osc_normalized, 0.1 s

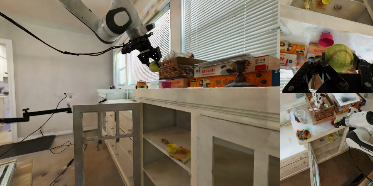R 654 -53 508, 65 0 -76, -1 100 -1, 61. Camera 176 -477 388, 65 76 -4, 76 -65 -2

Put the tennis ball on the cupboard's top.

[0.021, -0.007, -0.001, -0.010, -0.003, 0.003, 0.52]
